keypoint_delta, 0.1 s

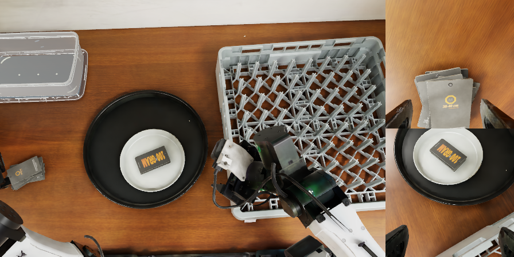R 57 708 180, -61 74 28, 43 1 90, 78. L -529 839 204, -6 100 6, -46 -8 88, 59. Camera 900, -2 93 37, 100 2 0

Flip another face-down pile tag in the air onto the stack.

R500500500502500504498500496 L496504505500500501504499493
